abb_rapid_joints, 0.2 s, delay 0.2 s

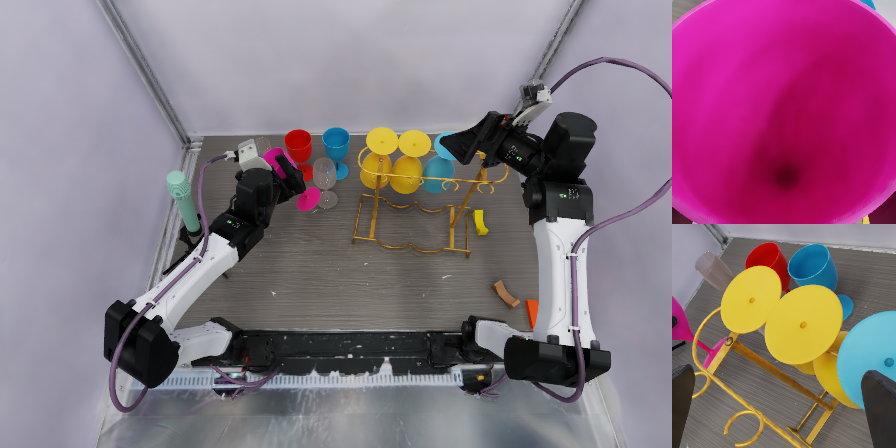R joints -9 67 83 -26 -43 20, 332 -227 431, 81 58 -13, 47 -76 -46, 86. L joints -29 68 54 -4 -22 -34, 367 154 270, 95 -10 -31, 5 -90 43, 76. Camera -162 11 973, 49 2 -87, -1 -100 -3
T_ROB_R: MoveAbsJ [-8.8,66.9,82.6,-26.5,-43.4,20.0], vmax, fine, tool0;
T_ROB_R: g_MoveTo 86.4;
T_ROB_L: MoveAbsJ [-28.7,68.4,54.1,-4.1,-21.7,-34.0], vmax, fine, tool0;
T_ROB_L: g_MoveTo 76.4;

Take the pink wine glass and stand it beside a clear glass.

T_ROB_R: MoveAbsJ [-11.2,70.2,86.0,-35.1,-47.7,-0.9], vmax, fine, tool0;
T_ROB_R: g_MoveTo 87.0;
T_ROB_L: MoveAbsJ [-29.0,75.2,44.7,13.5,-28.3,-19.1], vmax, fine, tool0;
T_ROB_L: g_MoveTo 61.3;
